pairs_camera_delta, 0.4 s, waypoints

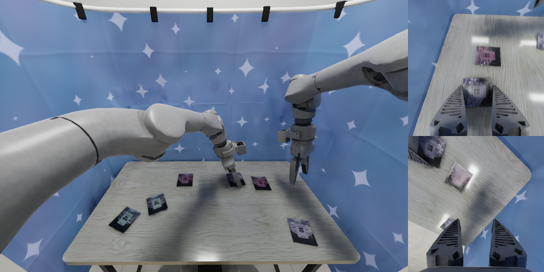R 417 177 656, 14 94 31, 82 -29 49, 97. L 171 218 782, 39 77 50, 10 50 -86, 84. Base. Camera 597, 0 -87 -50

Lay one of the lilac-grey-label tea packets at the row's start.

R: position x=+0 y=+0 z=+0 grip=+1 | L: position x=-111 y=-30 z=-31 rotation rx=-0.7 ry=+1.7 rz=+1.6 grip=-2 | base forward=+0 left=+0 turn_left=+0.0
